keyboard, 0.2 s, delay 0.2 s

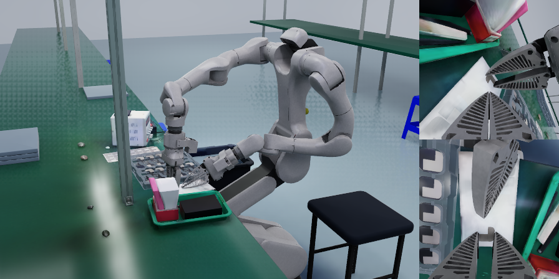R -147 794 1600, -6 100 -4, 51 0 -86, 30. L -102 797 1635, -85 49 -17, -52 -80 30, 0. Camera 811, 0 34 94, 100 0 0

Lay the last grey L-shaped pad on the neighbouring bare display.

R> d1 r6 x4
